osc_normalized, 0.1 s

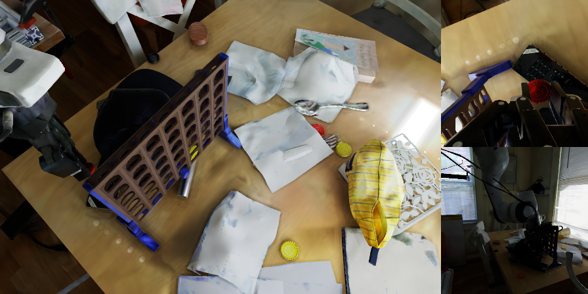R 544 69 115, 28 -5 -96, -89 35 -27, 30. Camera 838 71 548, -28 36 -89, 78 62 1

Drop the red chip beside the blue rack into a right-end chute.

[0.041, 0.021, 0.079, -0.132, -0.055, 0.170, 1.00]
